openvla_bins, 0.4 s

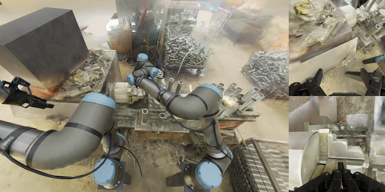R -71 -82 1025, -18 62 77, 98 14 12, 0. L -546 46 644, 39 28 88, 84 30 -46, 88. Camera 1857, 1 -64 -77

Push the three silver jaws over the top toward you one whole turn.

128 141 120 141 127 127 1 128 128 128 128 128 128 255
